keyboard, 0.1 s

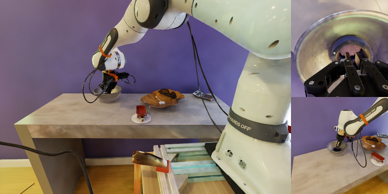R -262 342 907, -16 98 16, -66 2 -75, 17. Camera 387, 0 37 93, 100 0 0

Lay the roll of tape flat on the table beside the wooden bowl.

> a1 f3 x1
